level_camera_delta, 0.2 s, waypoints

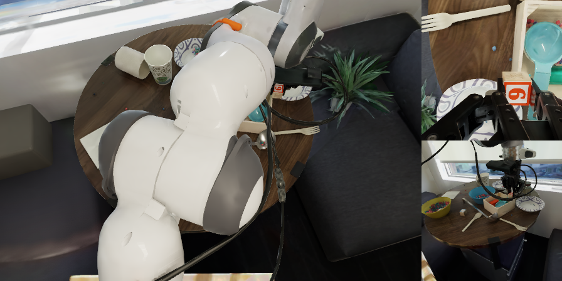R 195 758 546, 1 100 -2, -99 2 12, 30. Camera 861, 0 89 45, 100 0 0

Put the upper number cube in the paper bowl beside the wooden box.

R538511547502497501470
